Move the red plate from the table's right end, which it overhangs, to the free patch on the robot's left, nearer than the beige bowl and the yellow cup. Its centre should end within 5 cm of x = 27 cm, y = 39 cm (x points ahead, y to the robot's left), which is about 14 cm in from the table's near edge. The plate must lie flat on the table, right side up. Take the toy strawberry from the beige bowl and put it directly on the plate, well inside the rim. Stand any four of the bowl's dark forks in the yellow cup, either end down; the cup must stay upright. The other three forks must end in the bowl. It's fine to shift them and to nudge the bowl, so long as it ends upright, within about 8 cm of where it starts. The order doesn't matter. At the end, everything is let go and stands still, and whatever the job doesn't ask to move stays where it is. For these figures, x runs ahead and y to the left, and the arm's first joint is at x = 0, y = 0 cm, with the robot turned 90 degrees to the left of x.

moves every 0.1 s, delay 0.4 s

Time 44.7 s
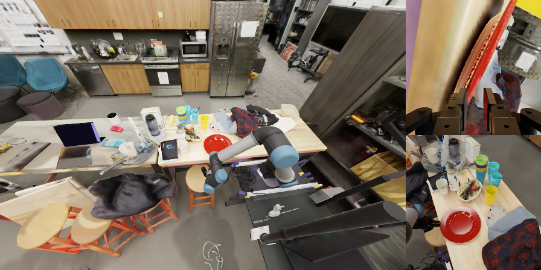C549 R527738404524519595465410527016

R501499506
R501499505
R501499505
R501499505
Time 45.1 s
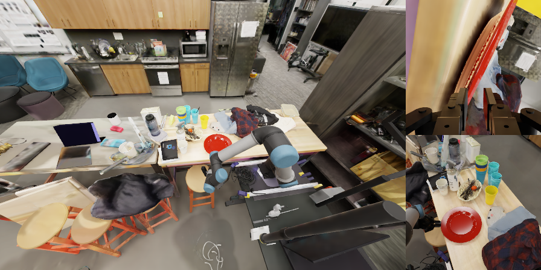C549 R527738405524519595465410527016

R500499506
R500499505
R500499504
R500499503
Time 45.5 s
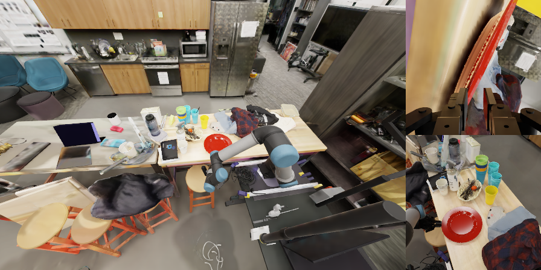C549 R527738406524519595465410527016

R500500502
hold
hold
hold
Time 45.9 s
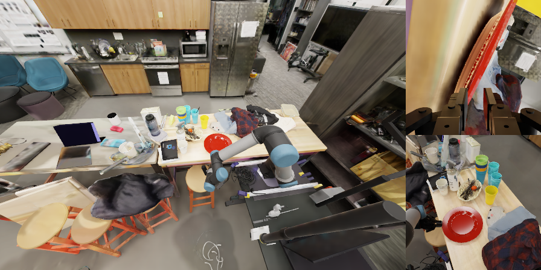C549 R527738406524519595465410527016

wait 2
R499492495501501503500
R497484490502502506500
R495469483501503512524
R494456477500504518524
R494444476496505521524
R494436476491506523524
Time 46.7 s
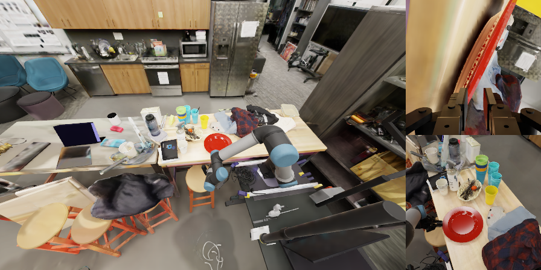C549 R527737407524519595466410527016

R494432477487507524512
R494430478484507524500
R494429479483507524500
R494428479482507525500
